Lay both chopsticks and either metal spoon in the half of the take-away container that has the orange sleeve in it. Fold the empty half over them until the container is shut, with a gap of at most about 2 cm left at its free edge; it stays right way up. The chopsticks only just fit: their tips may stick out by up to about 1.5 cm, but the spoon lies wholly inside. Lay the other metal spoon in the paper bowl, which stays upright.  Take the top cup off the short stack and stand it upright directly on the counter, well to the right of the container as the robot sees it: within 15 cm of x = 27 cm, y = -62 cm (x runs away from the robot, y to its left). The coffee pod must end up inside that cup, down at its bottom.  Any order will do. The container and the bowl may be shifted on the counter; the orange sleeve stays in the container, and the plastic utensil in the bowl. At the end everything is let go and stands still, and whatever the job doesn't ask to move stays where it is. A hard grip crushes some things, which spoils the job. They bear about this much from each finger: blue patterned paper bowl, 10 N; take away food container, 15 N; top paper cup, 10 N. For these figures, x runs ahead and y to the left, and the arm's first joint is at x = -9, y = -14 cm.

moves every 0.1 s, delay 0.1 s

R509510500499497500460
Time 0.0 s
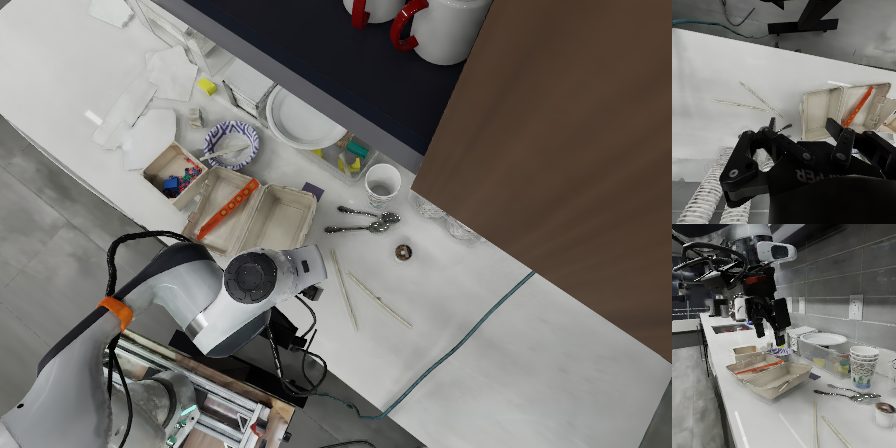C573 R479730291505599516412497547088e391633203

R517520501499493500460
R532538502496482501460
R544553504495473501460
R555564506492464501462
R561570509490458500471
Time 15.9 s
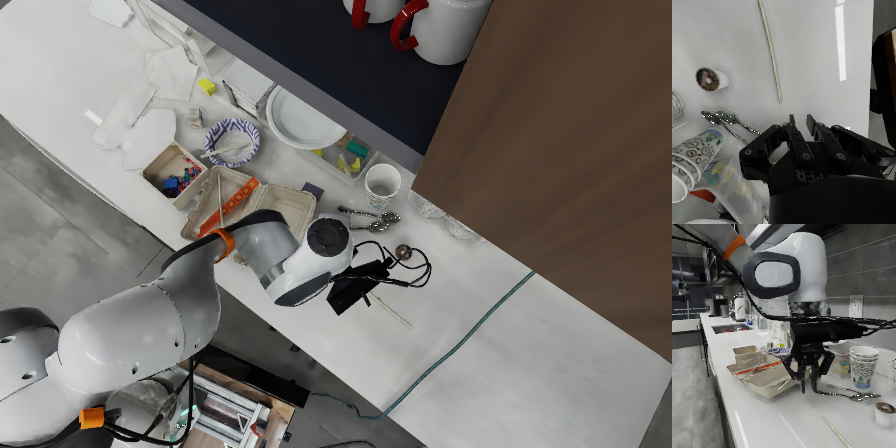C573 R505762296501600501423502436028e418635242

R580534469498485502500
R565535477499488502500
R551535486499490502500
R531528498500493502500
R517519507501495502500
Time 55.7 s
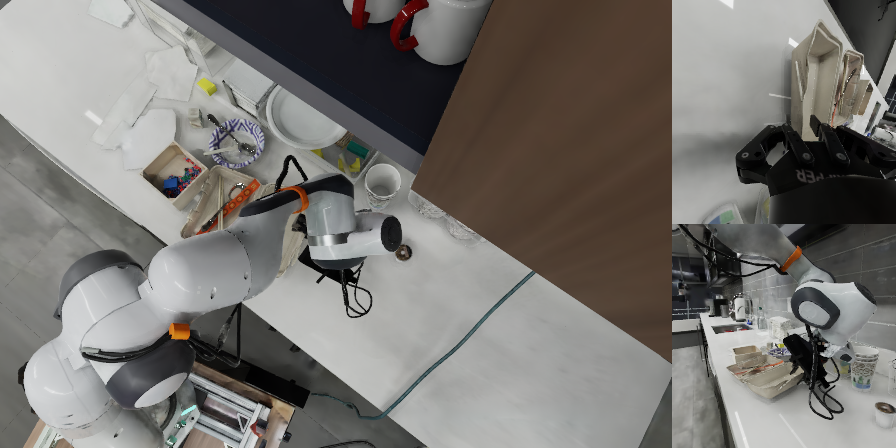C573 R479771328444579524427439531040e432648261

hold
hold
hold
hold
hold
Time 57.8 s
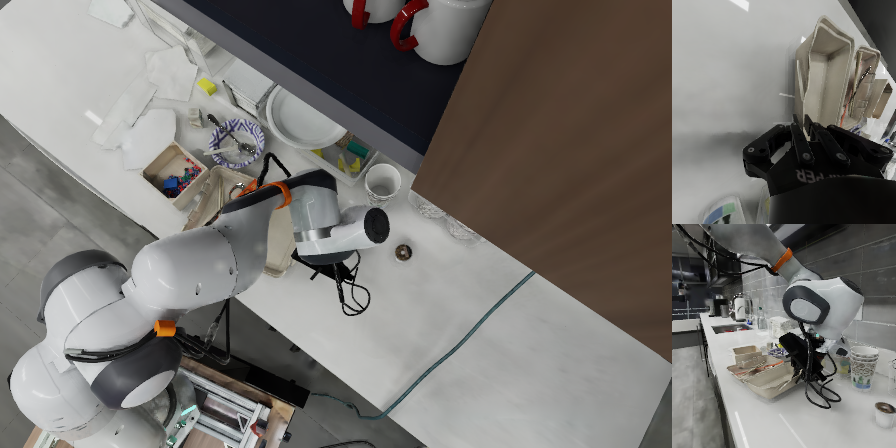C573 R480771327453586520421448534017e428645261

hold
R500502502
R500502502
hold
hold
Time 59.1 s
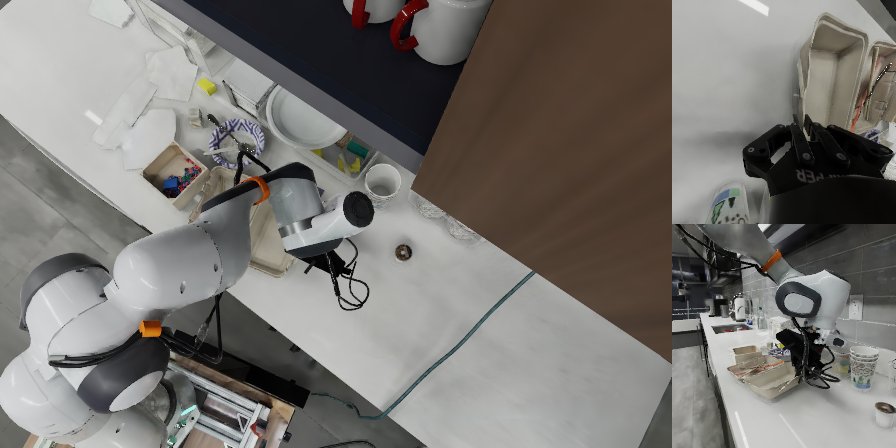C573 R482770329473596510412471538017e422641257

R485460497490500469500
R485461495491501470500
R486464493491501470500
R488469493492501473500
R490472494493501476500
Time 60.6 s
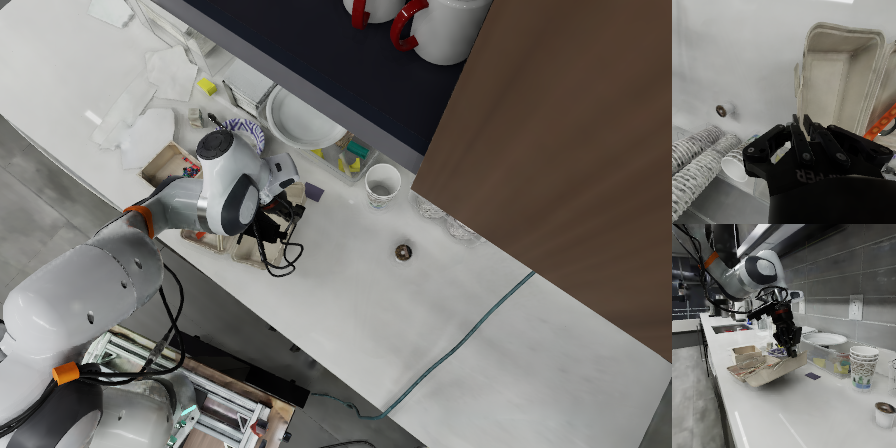C573 R476751329529595491412530537017e408632242

hold
hold
hold
hold
hold
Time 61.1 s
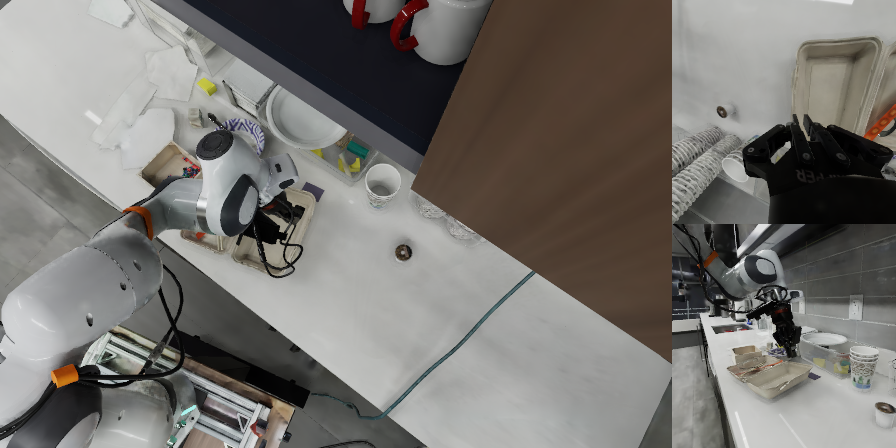C573 R476751329528595491412530537017e408632242

hold
hold
R503503500503500507519
R506507499505500514519
R510513498510499526516
R517517498514499534507
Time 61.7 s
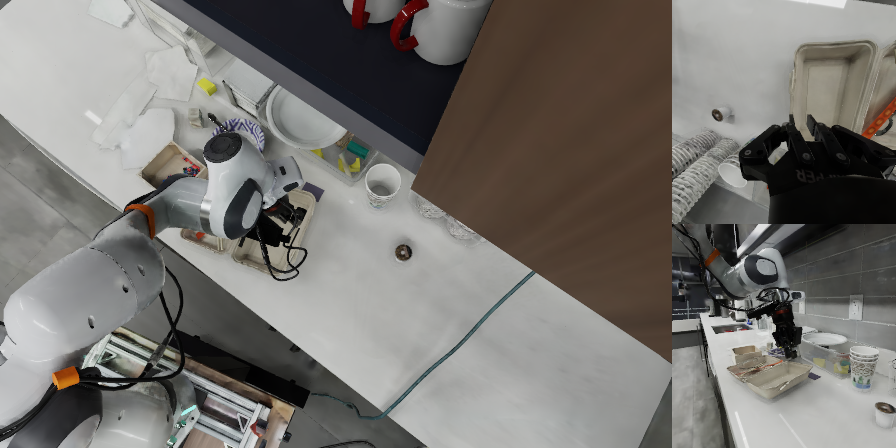C573 R475752327517598493410518539036e410633243

R524521500516499538500
R529524502517498540500
R523532508515498536500
R518539514514497531500
R508544518509497520500
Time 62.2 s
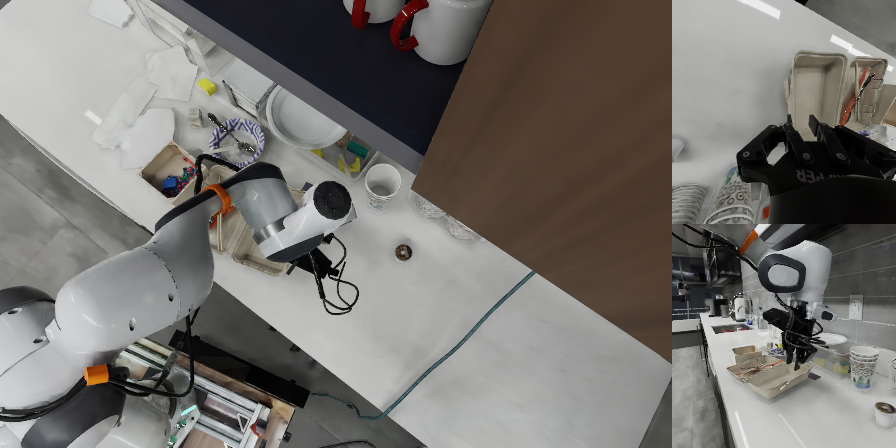C573 R480759323468594513414465538036e417637250

R500547521505498511500
R494542522503498504500
R492535521502499502500
R499522518
R506514514503500499500
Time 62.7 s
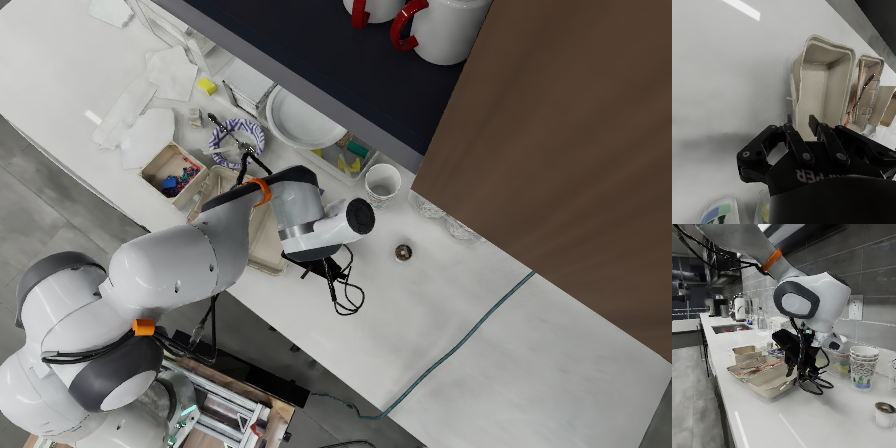C573 R476772326457590513418456535036e423643260

R510508512504501498500
R510506511504501498500
R510507510504501498500
R509507510504501498500
R508507508503501499500
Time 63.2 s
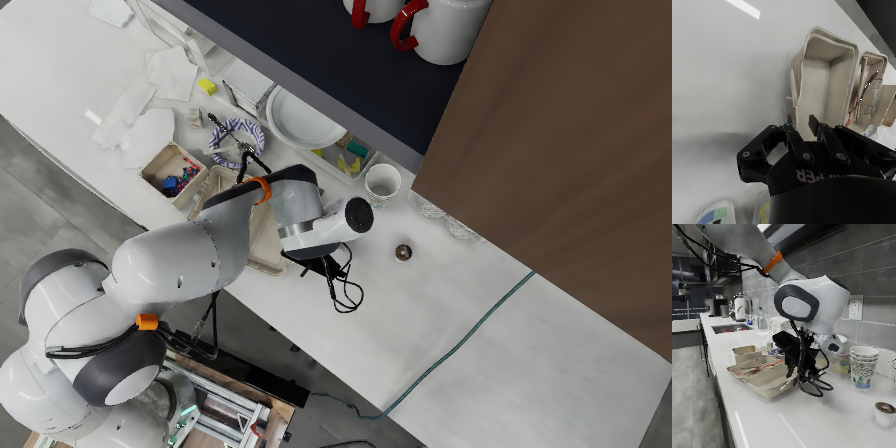C573 R477773327458590515417456535036e424644262

R506506505
R504504503
R502502501
hold
hold
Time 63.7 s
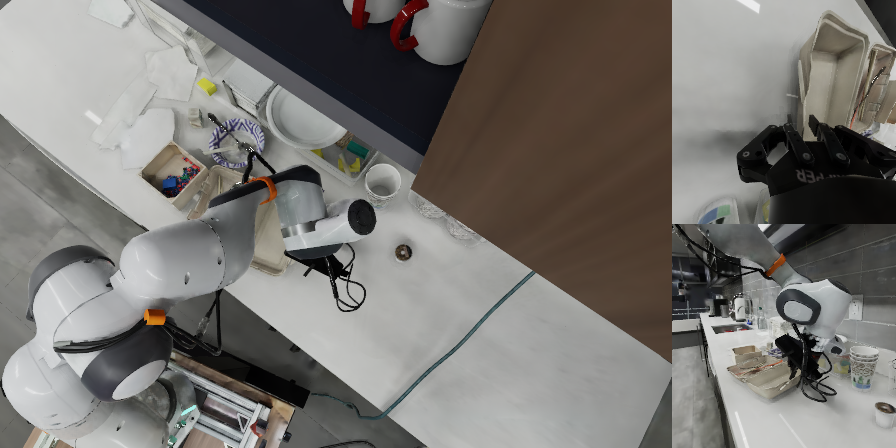C573 R478775329459590517417456534036e425645263

R499498500
R499498499
R499499499
R499499499
R499499499
R499499499
R499499499
R499499499
R499499499500500500475
R499499499500500500475
R499499499500500500479
R499499499500500500488
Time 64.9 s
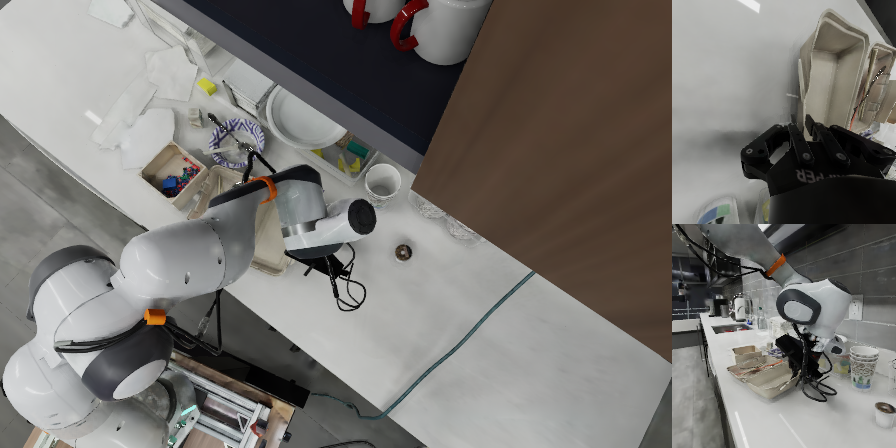C573 R478775329459590517417456534014e425645263

R499499499
R499499499
R499499499
R499499499
R499499499
R499499499
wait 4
R500495499496500491500
R500489499493500483500
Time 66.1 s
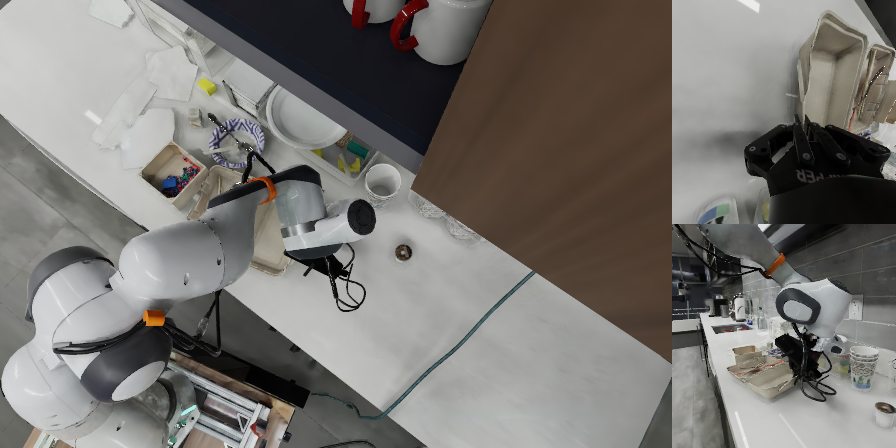C573 R479774329460590517417456534011e423644261

R499480500489500474500
R495471501488500469500
R493466501489501468500
R492466499490501469500
R492468497491502472500
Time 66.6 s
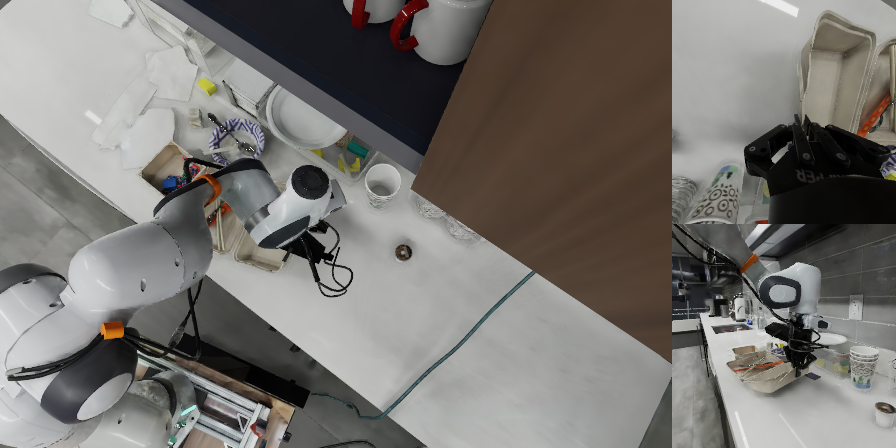C573 R479765330495600502407495537012e414638254

R493469497492502473500
R495471498493502475500
R496473499493502477500
R499482499496502484500
R502490497497502491500
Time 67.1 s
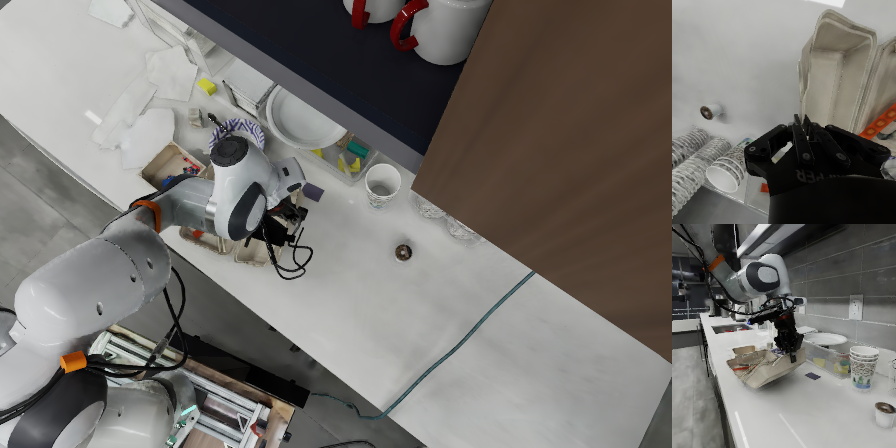C573 R475755331526596493410526535012e408633245

R504495495497502496500
R506497494497502498500
R506498494497502498500
R506498495497502498500
R505497496498502498500
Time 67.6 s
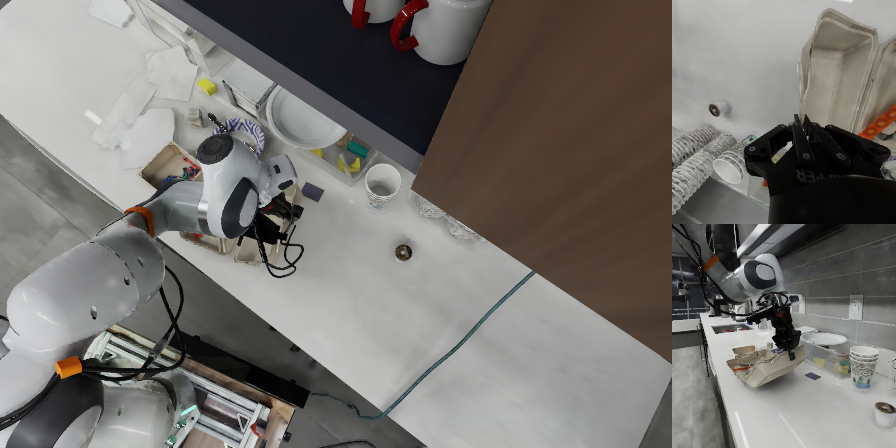C573 R475754330528596492411529536012e408633244

R503497499
R502497501
R501498502
R501499502
hold
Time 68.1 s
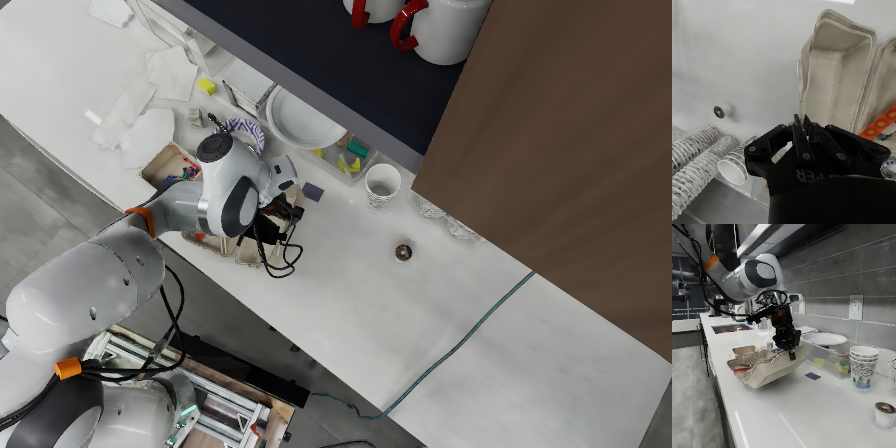C573 R476753329529595491412531537012e408633244

hold
hold
hold
R499495501498500496500
R498489502497500492500
R494480503495500486500
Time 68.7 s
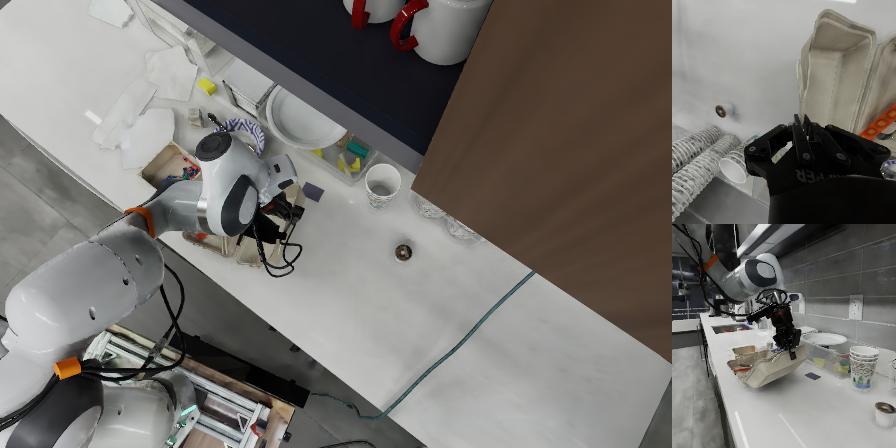C573 R477752329532594489413534536012e407633243

R488473504494499482500
R481469506492499475500
R476468508490500470500
R471472510489500467500
R468476512488500465500
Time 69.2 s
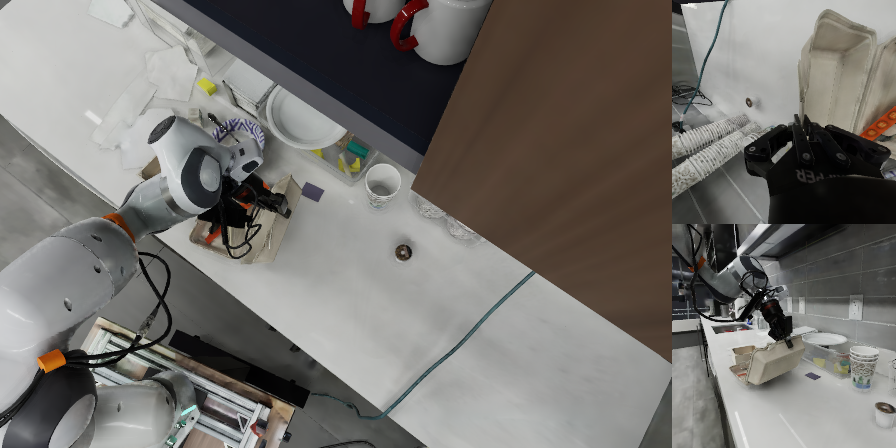C573 R471741331561576479430564530012e403633245

R466484515488500465500
R466491517487500465500
R465500519492499479500
R465508520496499493500
R470510517499499503500
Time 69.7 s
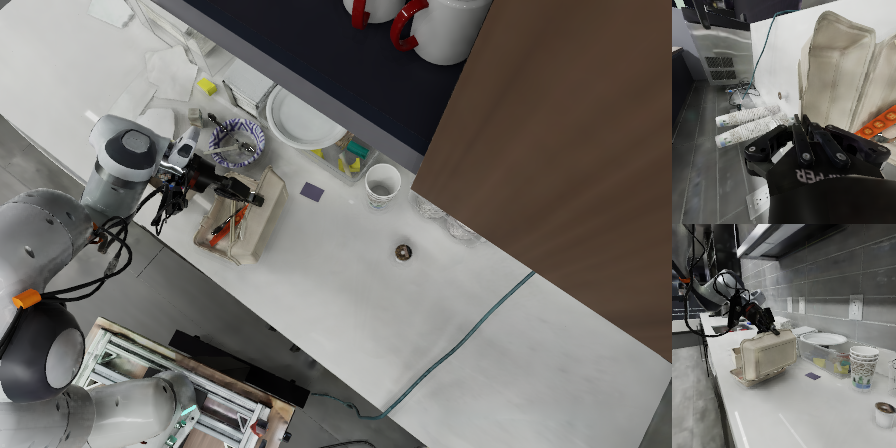C573 R457735336584547473458588520012e397635253

R475510512501500508500
R482509505500501508500
R487510501499501507500
R490511499498500506500
R492511498498500505500
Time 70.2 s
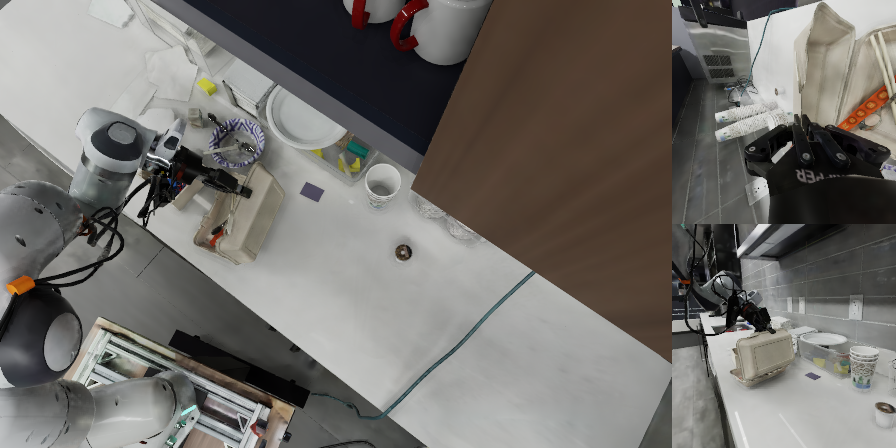C573 R453735340583549475455587523012e395636256

R492511498498500505500
R492511498498500505500
R493510499498499505500
R496508500498499504500
R499506500
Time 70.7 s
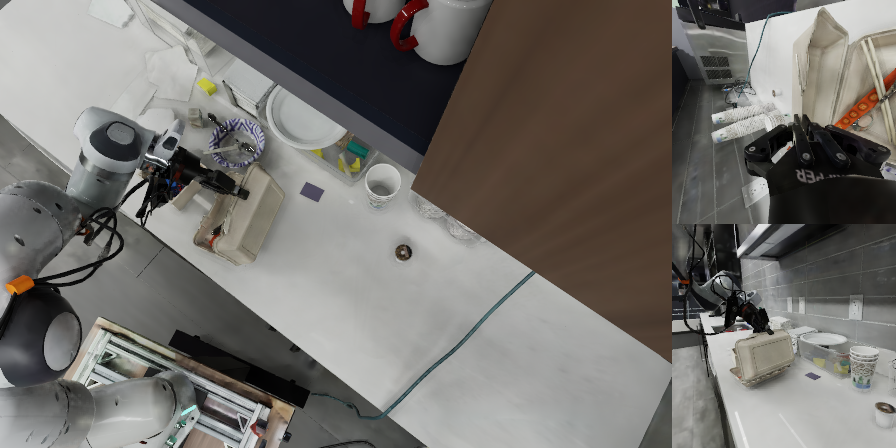C573 R450736339581552474453585521012e395636256

R501505500
R502503501
R501502501
hold
hold
